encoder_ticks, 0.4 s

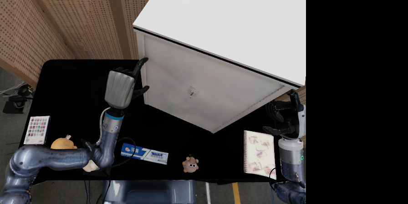R joints 19 -76 13 -62 -91 103 99, 361 -352 468, -7 82 57, 88 -22 43, 92, tips -12 81 134, -17 157 142, -21 85 84, -35 80 71, -51 87 61. L joints -68 -102 -15 -77 64 98 23, 501 -12 423, 64 -68 -37, 50 0 87, 89, tips -18 84 133, -12 158 137, 6 84 83, 22 84 71, 39 90 64. Camera 218 -34 886, 38 -1 -93, 0 -100 1
2261,1180,2195,1339,1017,3219,3169,92,-12,81,134,-17,157,142,-21,85,84,-35,80,71,-51,87,61,1280,888,1878,1172,2780,3166,2314,89,-18,84,133,-12,158,137,6,84,83,22,84,71,39,90,64

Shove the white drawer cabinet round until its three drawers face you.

2271,1186,2189,1310,1002,3228,3145,95,-12,81,134,-17,157,142,-21,85,84,-35,80,71,-51,87,61,1290,909,1878,1171,2772,3152,2312,95,-17,84,132,-12,157,137,6,84,83,22,84,71,39,90,64
